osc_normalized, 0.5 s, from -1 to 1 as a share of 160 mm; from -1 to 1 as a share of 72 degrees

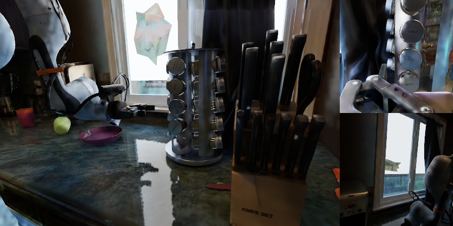R 470 -79 142, 16 -99 1, -99 -16 0, 88. Camera -47 -405 278, 88 42 -24, 42 -91 -4

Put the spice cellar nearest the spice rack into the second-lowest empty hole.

done
